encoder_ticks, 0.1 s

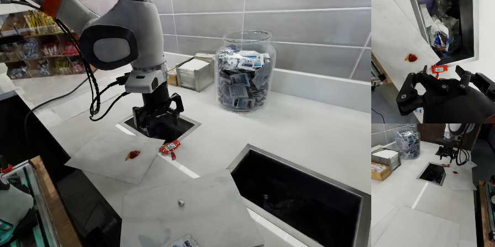R joints -13 6 -8 -138 2 142 81, 456 -176 56, -3 1 -100, 97 -24 -3, 89. Camera 219 -575 408, 52 62 -59, 71 -70 -11
1895,2114,1961,478,2067,3667,2967,89

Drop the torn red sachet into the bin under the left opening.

1881,2144,1958,471,2070,3715,2931,89
